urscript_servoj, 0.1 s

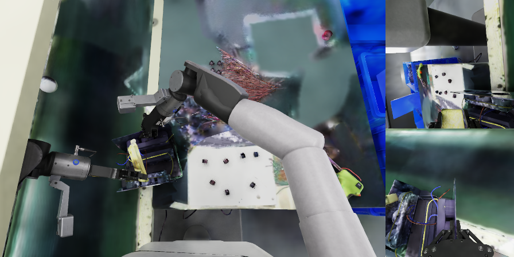R joints 68 -1 -91 -47 40 19 63, 380 185 95, -35 58 -73, 93 29 -21, 3. L joints 27 76 -7 -117 54 -67 -4, 229 167 184, -7 -78 -62, 7 61 -79, 46. Camera 157 8 848, 31 1 -95, 0 -100 -1
servoj([1.1944, -0.0125, -1.5927, -0.8255, 0.6925, 0.3354, 1.1050]) # right
rq_move(244) # right
servoj([0.4717, 1.3342, -0.1195, -2.0449, 0.9344, -1.1757, -0.0684]) # left
rq_move(89) # left

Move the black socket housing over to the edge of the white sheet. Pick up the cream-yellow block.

servoj([1.1950, -0.0126, -1.5923, -0.8237, 0.6926, 0.3353, 1.1046]) # right
rq_move(255) # right
servoj([0.4744, 1.3336, -0.1199, -2.0447, 0.9350, -1.1754, -0.0688]) # left
rq_move(255) # left
